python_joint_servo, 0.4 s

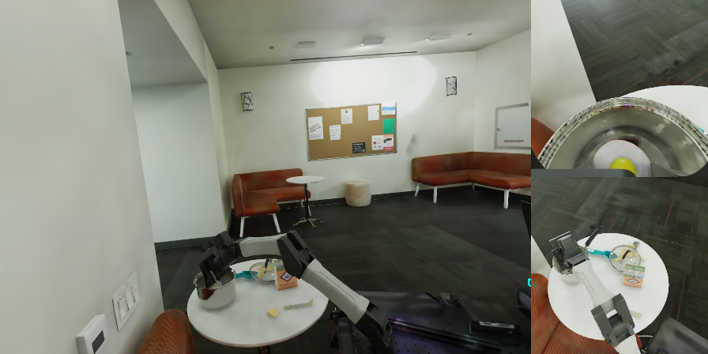R joints -23 149 136 -25 -4 -2, 615 -252 74, 75 -25 -61, -33 -95 -1, 62. Camera 138 696 646, 21 -97 -14, -98 -20 -9
arm.servo_j([-0.403, 2.600, 2.376, -0.432, -0.066, -0.032])
arm.gripper.move(0.062)

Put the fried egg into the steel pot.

arm.servo_j([-0.400, 2.696, 2.489, -0.391, -0.006, -0.005])
arm.gripper.move(0.051)
